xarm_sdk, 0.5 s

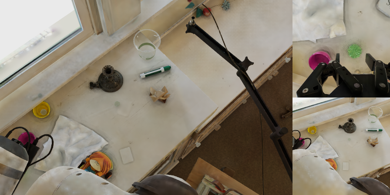R 618 81 273, 2 -2 -100, -14 99 -2, 62. Camera 194 -9 1228, 19 -31 -93, -85 -53 0
arm.set_servo_cartesian([617.8, 81.4, 272.9, -178.7, 0.7, -172.2])
arm.set_gripper_position(595)

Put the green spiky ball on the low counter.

arm.set_servo_cartesian([614.4, 90.1, 273.9, -180.0, 0.5, -171.6])
arm.set_gripper_position(594)
